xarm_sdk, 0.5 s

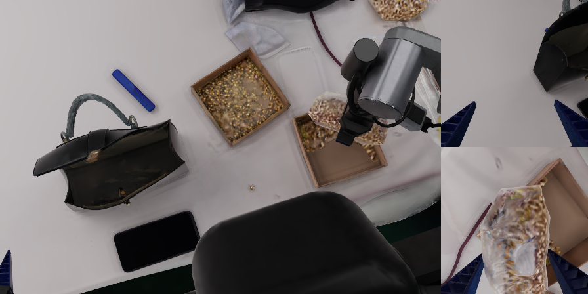R 278 -293 73, -4 -7 -100, -75 66 -1, 81. L 240 408 198, 74 -33 -59, -40 -92 2, 103. Camera 140 18 1096, 15 -5 -99, -32 -95 0
right.set_servo_cartesian([278.2, -293.2, 72.7, -179.3, -4.7, -131.2])
right.set_gripper_position(664)
left.set_servo_cartesian([239.6, 408.0, 198.1, 178.5, -54.1, -22.1])
left.set_gripper_position(850)

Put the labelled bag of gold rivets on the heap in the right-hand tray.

right.set_servo_cartesian([246.2, -264.0, 82.2, -180.0, -2.9, -135.0])
right.set_gripper_position(325)
